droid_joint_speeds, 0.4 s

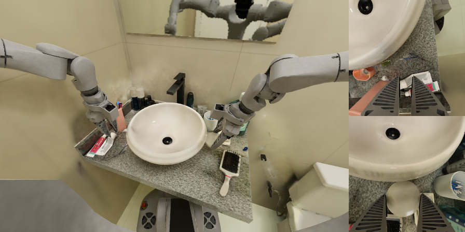R joints 19 -63 -122 -123 59 -50 14, 234 -168 77, 23 23 -94, 94 -29 16, 83. L joints -36 64 143 -107 -5 7 -57, 254 329 106, 12 0 -99, -86 50 -10, 30. Base. Camera -226 26 594, 78 0 -63, 0 -100 0

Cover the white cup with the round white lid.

[-0.09, 0.00, 0.17, 0.08, 0.22, -0.14, -0.35, 0.40, 0.00, 0.00, 0.00, 0.00, 0.00, 0.00, 0.00, 0.75, 0.000, 0.000, 0.000]
